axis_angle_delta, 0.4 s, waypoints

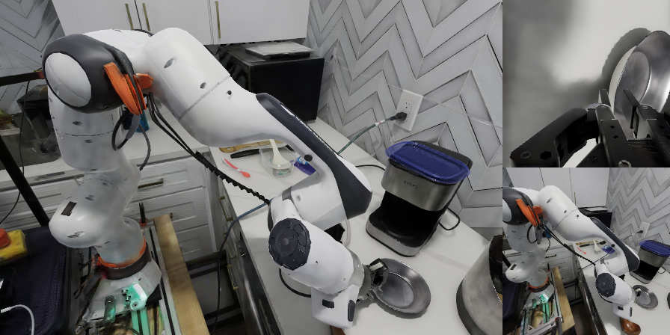R 491 -401 29, 66 -9 -75, 74 -10 66, 19. Camera 119 -564 582, 36 74 -57, 90 -44 -2

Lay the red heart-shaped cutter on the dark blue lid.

position: -1.8 0.5 2.1; rotation: 0.08 0.43 0.90 3.2; gripper: 1.8
